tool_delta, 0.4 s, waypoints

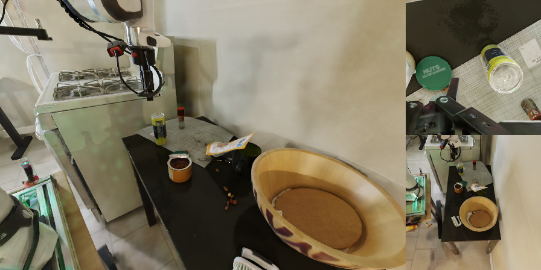R -199 202 580, -5 100 1, -41 -3 91, 88. Camera 447, 2 53 85, 100 -4 0

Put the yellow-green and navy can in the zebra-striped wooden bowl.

R466534540504497508500
